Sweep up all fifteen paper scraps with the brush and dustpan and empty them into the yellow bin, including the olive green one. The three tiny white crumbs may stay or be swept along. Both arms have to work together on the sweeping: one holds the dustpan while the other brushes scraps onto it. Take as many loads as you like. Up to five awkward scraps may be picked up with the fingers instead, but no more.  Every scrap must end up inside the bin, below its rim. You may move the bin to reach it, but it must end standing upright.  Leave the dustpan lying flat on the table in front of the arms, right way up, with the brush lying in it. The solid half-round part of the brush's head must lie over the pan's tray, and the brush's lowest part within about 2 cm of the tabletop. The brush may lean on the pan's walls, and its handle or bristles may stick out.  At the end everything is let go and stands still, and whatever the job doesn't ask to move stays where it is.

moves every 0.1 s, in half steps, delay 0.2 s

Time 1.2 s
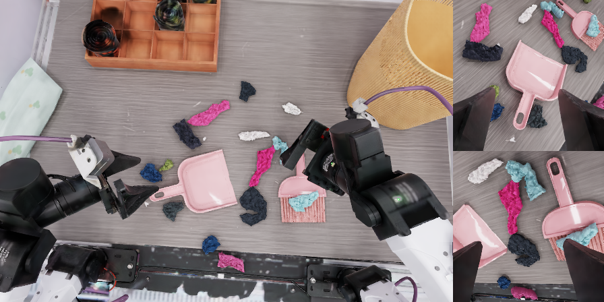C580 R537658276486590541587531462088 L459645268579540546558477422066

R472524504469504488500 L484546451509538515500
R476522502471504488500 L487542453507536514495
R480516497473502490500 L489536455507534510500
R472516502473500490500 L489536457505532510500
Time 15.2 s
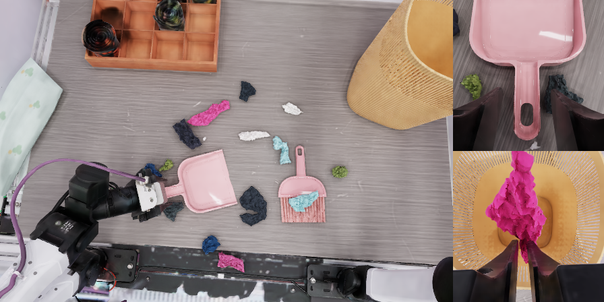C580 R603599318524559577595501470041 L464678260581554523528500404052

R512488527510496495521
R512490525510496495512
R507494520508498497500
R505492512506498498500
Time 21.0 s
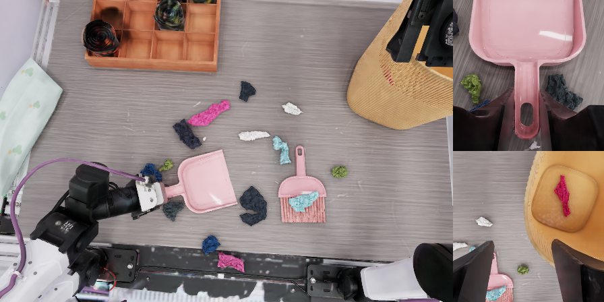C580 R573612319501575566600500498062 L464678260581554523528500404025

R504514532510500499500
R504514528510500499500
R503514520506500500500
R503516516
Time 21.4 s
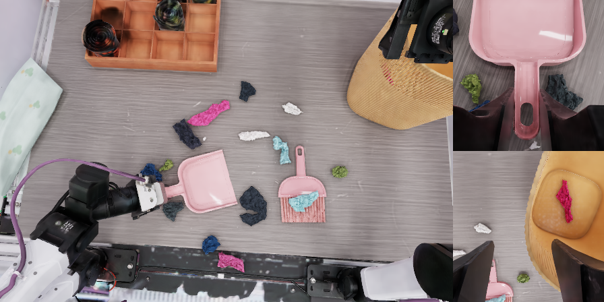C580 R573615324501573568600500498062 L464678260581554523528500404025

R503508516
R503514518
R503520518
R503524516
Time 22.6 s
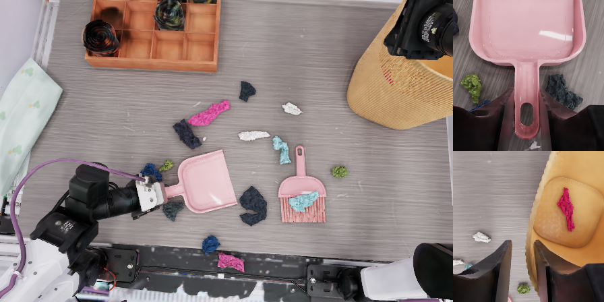C580 R574619327502572570600500498021 L464678260581554523528500404025

R500510498498500502493
R498510496496500502493
R498510496496500502493
R498510496
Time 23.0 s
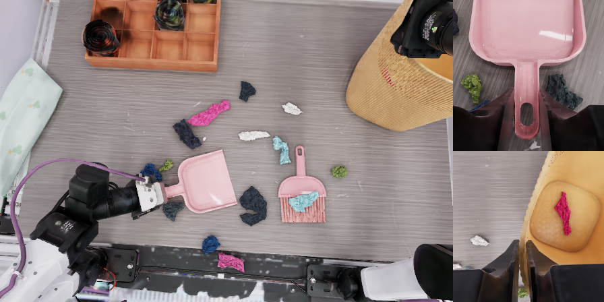C580 R574619328502571571600499498008 L464678260581554523528500404025

R498510496
R498510496
R498510496
R498510496
R498510496
R498510496
R498510496
R498510496
R498510496
R498510496
R498510496
R494502494
R491492493
R477492488
R465492481
R452492475
R442492470
R435492465496498504493
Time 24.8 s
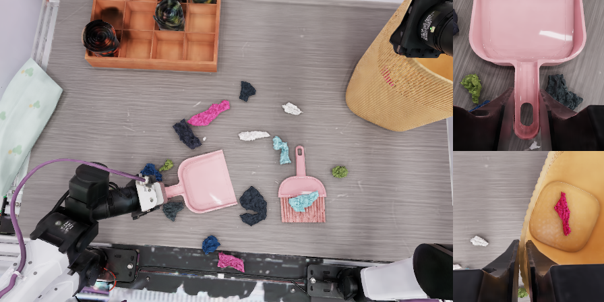C580 R573619328504571571600497497008 L464678260581554523528500404025

R435492461496500506494
R437492458497500508494
R441492458497502508494
R443494460497502508494
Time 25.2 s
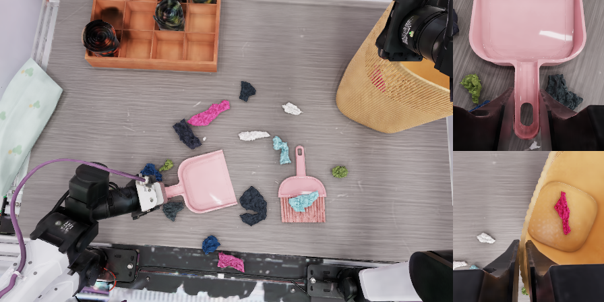C580 R565619326503571571600496499008 L464678260581554523528500404026

R445496460497504508494
R457504465497504508494
R468510470497504508494
R478510478497502508494
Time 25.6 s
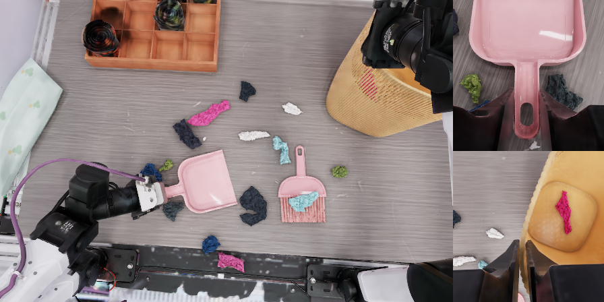C580 R559619323504571571600496499007 L464678260581554523528500404026

R483510481495502508494
R483510483493504509540
R483510485493504509540
R485508485493502509540
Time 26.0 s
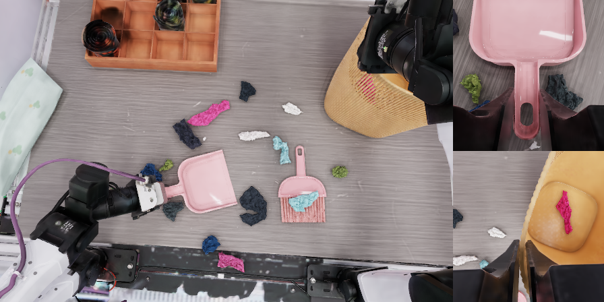C580 R559619322504570572600496499011 L464678260581554523528500404026

R489502489496500504518
R493498492498500502514
R498496496500500500508
R498494498
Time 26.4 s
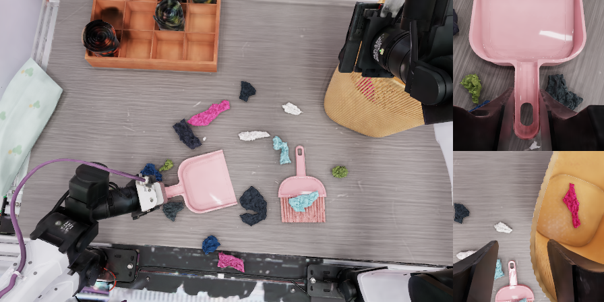C580 R556620320501572569600500498060 L464678260581554523528500404026

R502494500
R502492502
R502492502
R502492502
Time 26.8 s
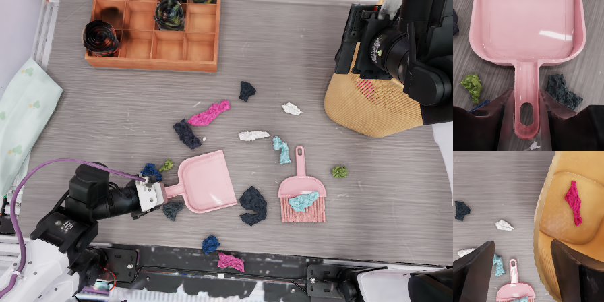C580 R556621319501573568600501498061 L464678260581554523528500404026

R506460473500490498500
R508428445498482498500
R510396419496472498500
R513378405494468498500
R514412419494474498500
R512458441492482497500
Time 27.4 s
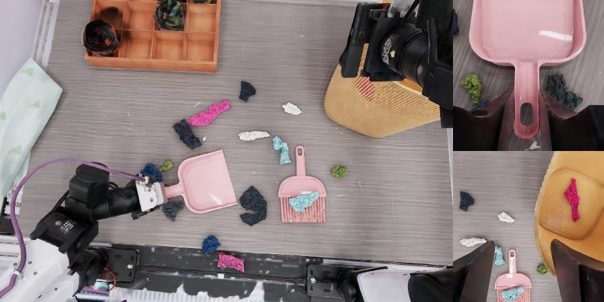C580 R556609313495573568600501507061 L464678260581554523528500404026

R508514465484490497500
R505522482486494497500
R505514492492496499500
R506510500496496498500
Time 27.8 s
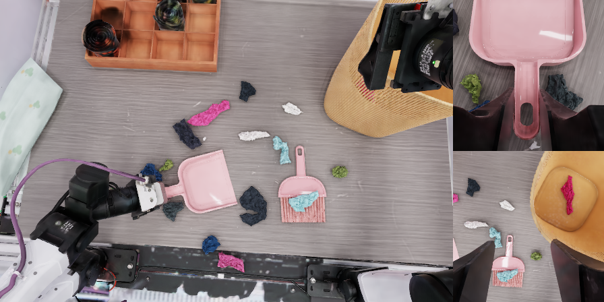C580 R557602306491574567599501512061 L464678260581554523528500404026

R504506502
R504504504
R500502502
R500502502
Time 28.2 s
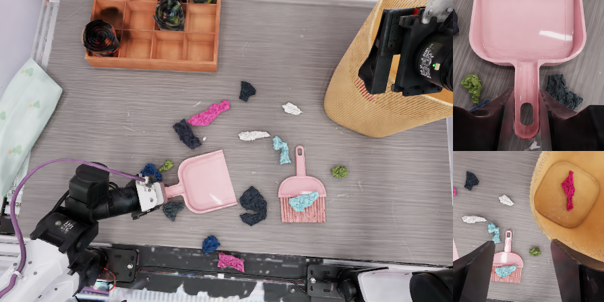C580 R557603305491575565599500514061 L464678260581554523528500404026

hold
hold
hold
hold
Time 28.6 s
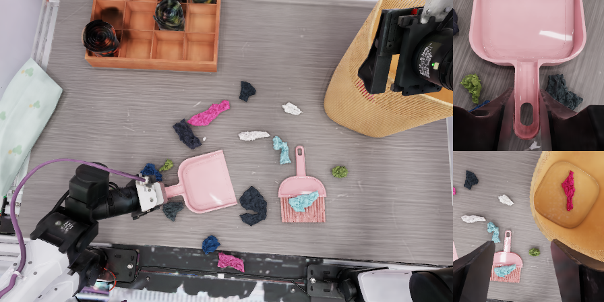C580 R557604306490576565599500514061 L464678260581554523528500404026

R480520503500508500500
R458540507500514500500
R448550508500516500500
R437540511508520501507
R441524516516526503507
R443522518518532503506
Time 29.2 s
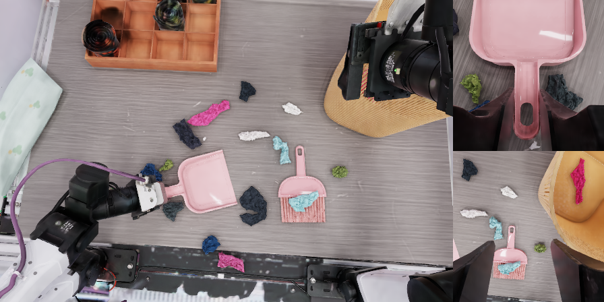C580 R550615305493581558599499513062 L464678260581554523528500404026

R459506517518528503500
R459512519516528503505
R457522519516530503500
R445540518512530503500
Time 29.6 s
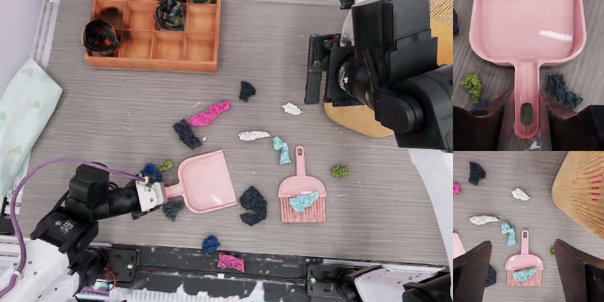C580 R542621306498580560600499505068 L464678260581554523528500404026

R455532515510524501500
R455534519510526501500
R456542523510530501500
R443556520508532499500
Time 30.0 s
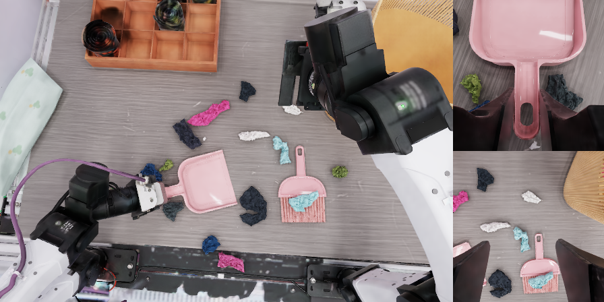C580 R534627307503579562600499497071 L464678260581554523528500404026

R453546515506526500500
R455546517506526500507
R457544517508528499507
R447550518510530499506
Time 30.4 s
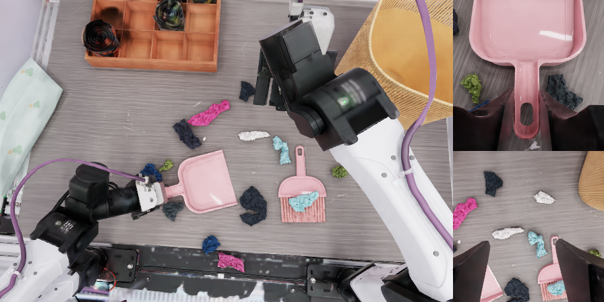C580 R525636309508579560599499488073 L464678260581554523528500404026

R455538513508524499500
R451536516510526501500
R451526520512528503500
R442530524514530503500
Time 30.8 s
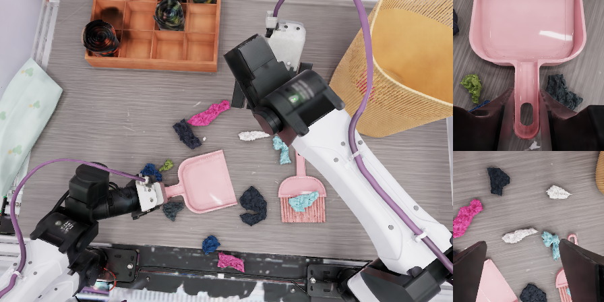C580 R518647309514581557598497480078 L464678260581554523528500404026

R453520517512524501500
R455528511510524499507
R457528509510526497507
R447532514512530497506
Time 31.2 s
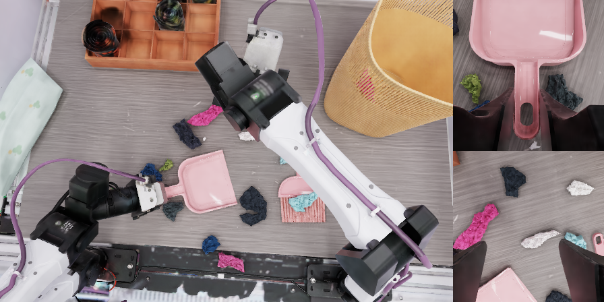C580 R509654311518580557596498472080 L464678260581554523528500404026

R459524509510524497500
R462532503506522496500
R470526502506522496500
R467520510510522495500
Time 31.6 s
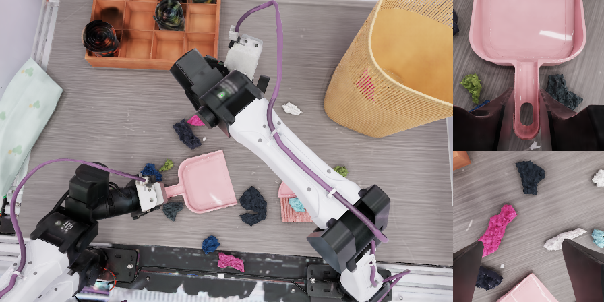C580 R501662312522580555593499464085 L464678260581554523528500404026

R470522504508518493500
R480522495505514492500
R488514495507510491500
R492504499508508493500
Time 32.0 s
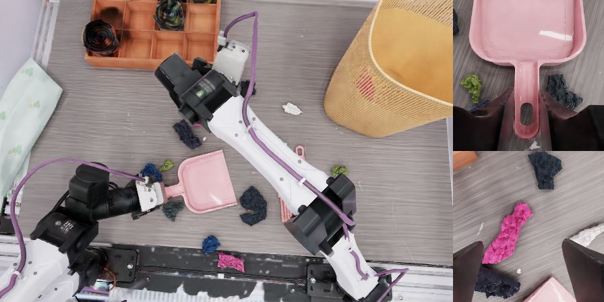C580 R494668314525580554591500458085 L464678260581554523528500404026

R492500501510506493500
R490498503510506493500
R492500501508506493500
R492500503508506493500
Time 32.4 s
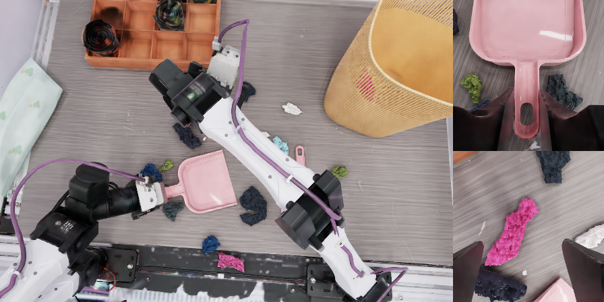C580 R492671314526580554590499456085 L464678260581554523528500404026

R494500500508504493500
R496498498508504493500
R500492498508504493500
R500490498508504493500
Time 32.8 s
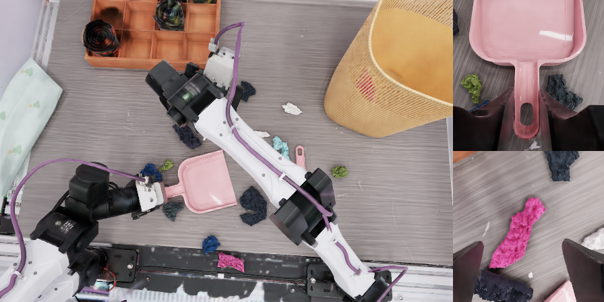C580 R490673315527580553590499456085 L464678260581554523527500404026

R502488500508504493500
R504486500508504493500
R504486500508504493500
R504486500508504493500
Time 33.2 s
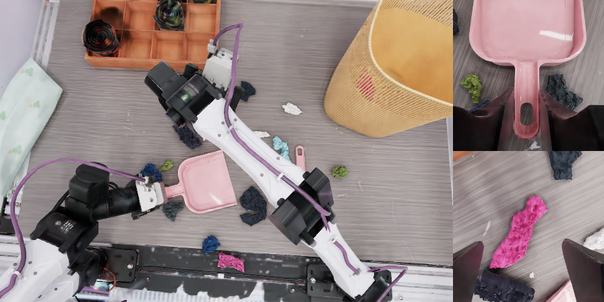C580 R490674315527580553590500456085 L464678260581554523527500404026

R504488500508504493500
R504492498506502496500
R504498498
R504500500
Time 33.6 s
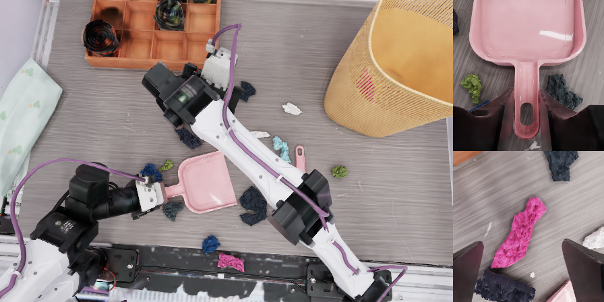C580 R490672314529578556589499455085 L464678260581554523527500404026

R504502500
R504502498
hold
hold
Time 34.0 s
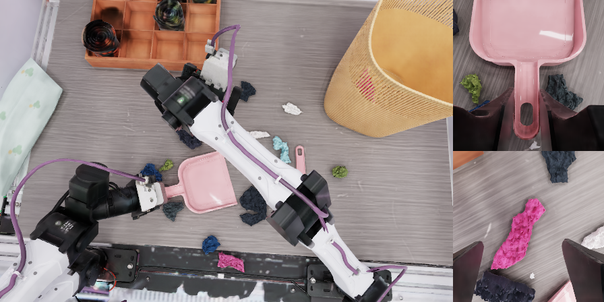C580 R490672314530577556589498454085 L464678260581554523527500404026

R496490504
R494486504
R496486504
R498486502
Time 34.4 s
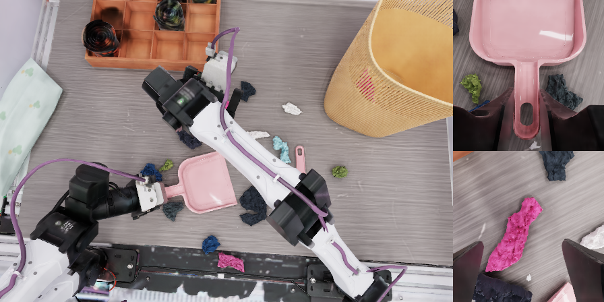C580 R491674314531577555589497454085 L464678260581554523527500404026

R498488502
R498488502
R500490500
R500494500
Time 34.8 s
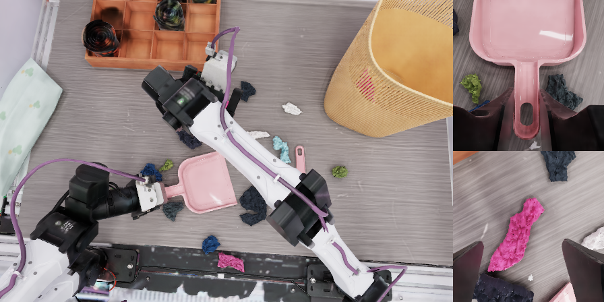C580 R490673314530577556589498454085 L464678260581554523527500404026

R500496500
hold
R500504500
R500504500
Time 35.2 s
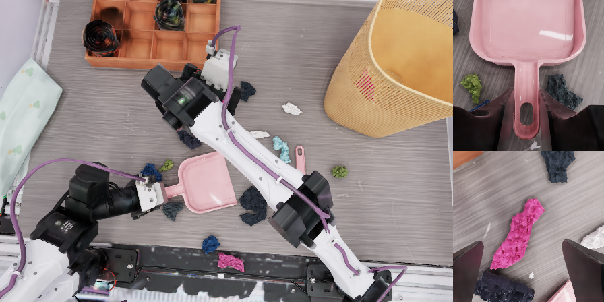C580 R490672314530577556589499454085 L464678260581554523527500404026

R500504500
R496530502498492498500
R490554507498484498500
R490574505498484498496
R486574507500488502500
R483550511502492506500
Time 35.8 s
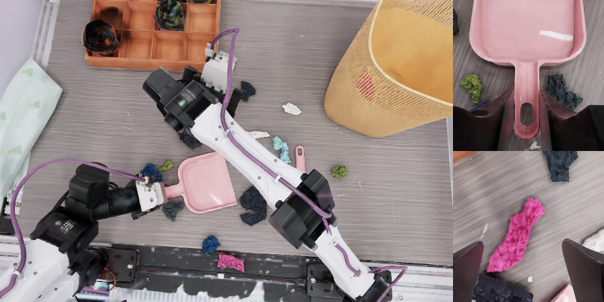C580 R491678313530578556591496458085 L464678260581554523527500404025

R483528513504496506500
R487512511504496506500
R494510506
R498512500500498500494
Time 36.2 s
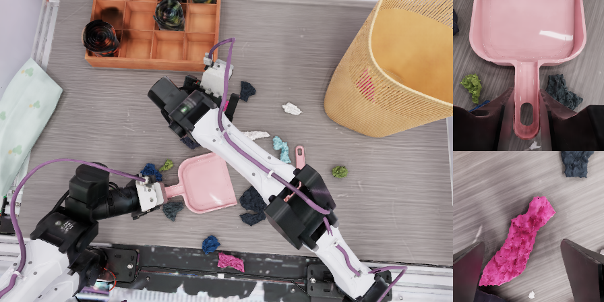C580 R489684315527577558592498460082 L464678260581554523527500404025

R500508500498498500494
R500504500500498500488
R500504500500498500488
R500504500500498500488
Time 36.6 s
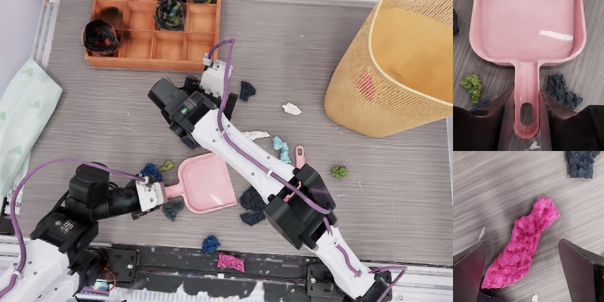C580 R489685315526577558592499460075 L464678260581554523527500404025

R500502498498498500488
R500498500500498500488
R500498500500500500488
R502498500500500500488
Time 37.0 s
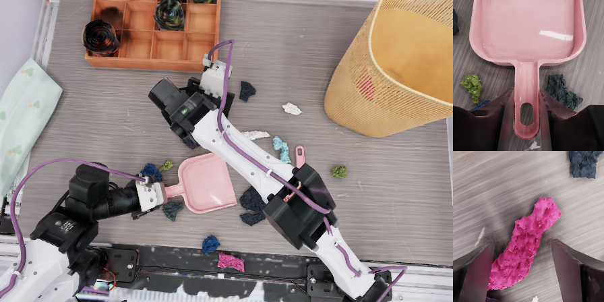C580 R489686315526577558592499461057 L464678260581554523527500404025

R502498500500500500488
R500498500500500500488
R500498500500500500488
R500500500500500500488
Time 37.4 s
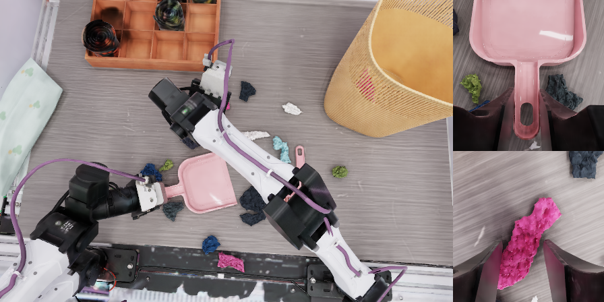C580 R489685315526577558592499461041 L464678260581554523527500404025

R500500500500500500488
R500500500500500500488
R500502498498500498488
R500502498498500498488
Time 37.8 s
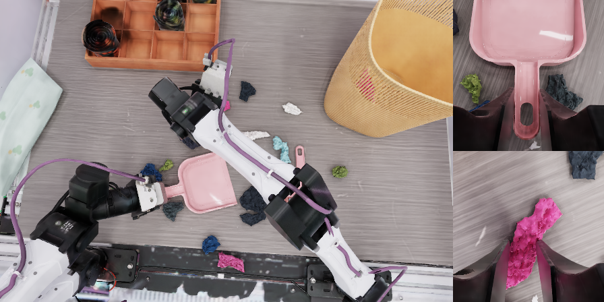C580 R489685315525577558592499461025 L464678260581554523527500404025

R500504498498500498488
R502504498498500498489
R502506498498500498492
R502508496498500498493
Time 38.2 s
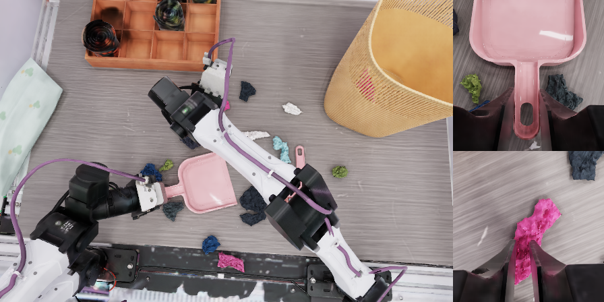C580 R488684315525577558592500461012 L464678260581554523527500404025

R502506498498500498495
R500506498
R500506500
R500508500
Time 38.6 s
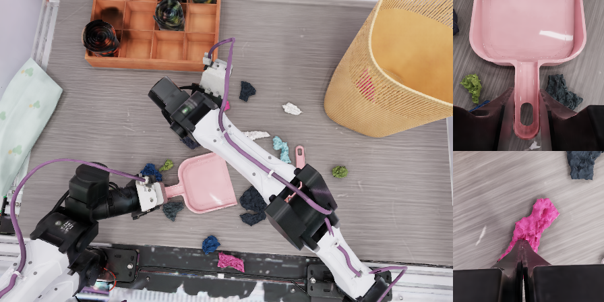C580 R489684315526577558592499461000 L464678260581554523527500404025

R498508500
R498508500
R498508500
R500496502
R500484502
R502456496
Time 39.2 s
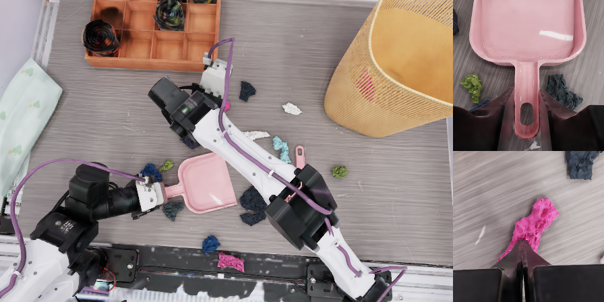C580 R489684315526577558592498461000 L464678260581554523527500404025

R505432492
R511410485
R517390483
R515406487
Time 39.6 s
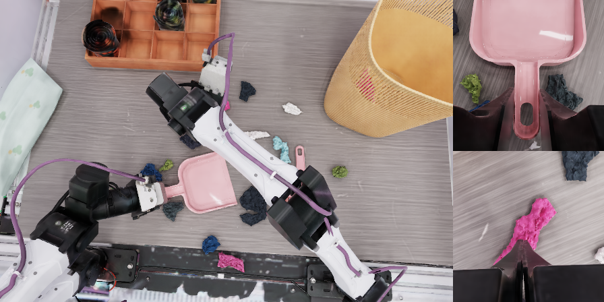C580 R489679314526578557592497461000 L464678260581554523527500404025

R511424491
R508444493504502504500
R506456496504502504500
R502458498506502506500
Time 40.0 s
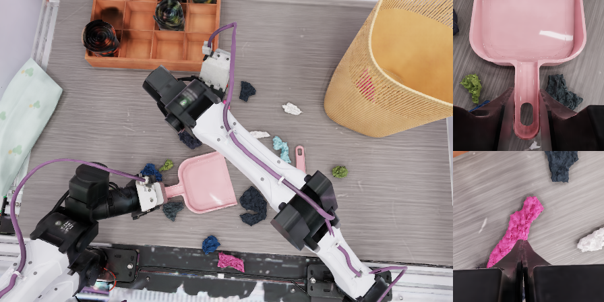C580 R491673313528578556592495461000 L464678260581554523527500404025

R498458502509502507500
R498460502509502507500
R498470502506502506500
R500488500
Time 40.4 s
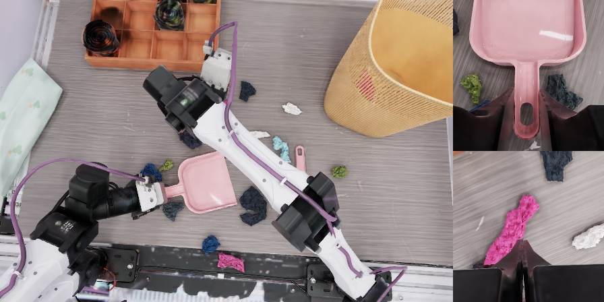C580 R491669313527578557592497461000 L464678260581554523527500404025

R500508500
R500518500
R500518500
R500518500
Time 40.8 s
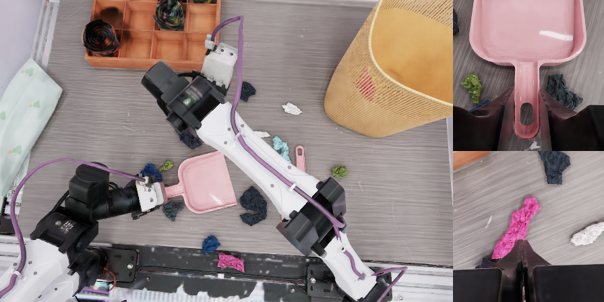C580 R491665313525577558592500461000 L464678260581554523527500404025

R500516500
R500516500
R502516500
R502516500
R500512500
R500508500
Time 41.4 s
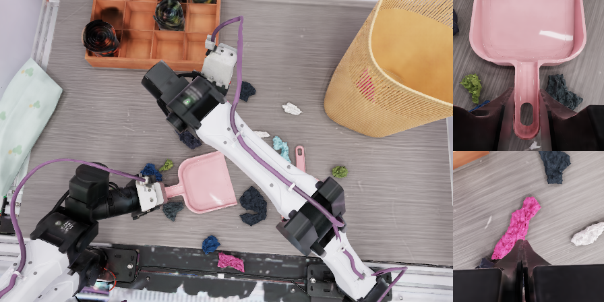C580 R491666313525578558592499460000 L464678260581554523527500404025

R500504500
hold
R500496500
R500496500
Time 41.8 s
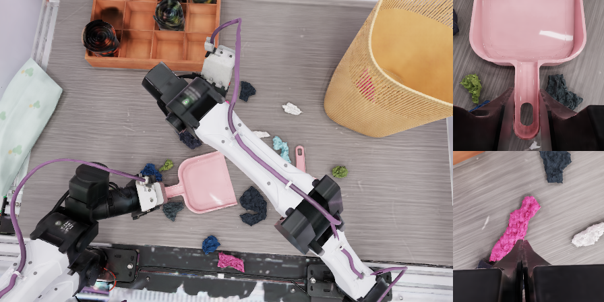C580 R491668313526578557592498460000 L464678260581554523527500404025

R500496500
R500496500
R498502502500498500540
R498508504500498500540
R498510504500500500540
R498516504500500500539
R500522506500500500535
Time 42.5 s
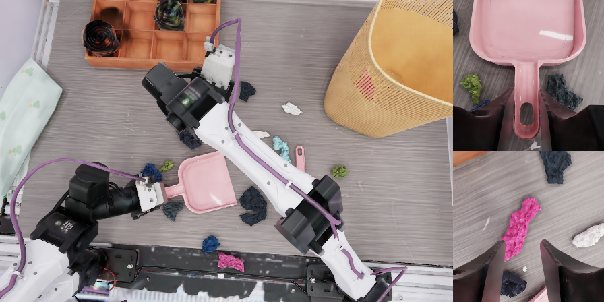C580 R491668313526577558592499460042 L464678260581554523527500404025

R500524506500500500521
R500526506
R499520510
R499520510
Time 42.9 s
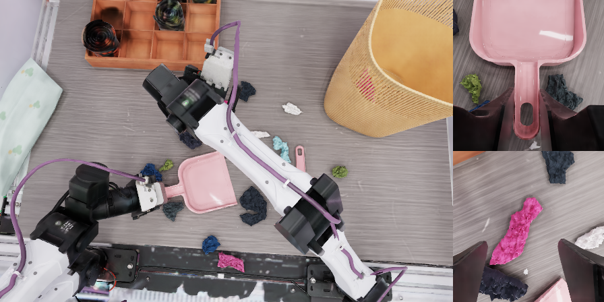C580 R491670314526577558592499460076 L464678260581554523527500404025

R501522510
R503528510
R505530508
R505530510
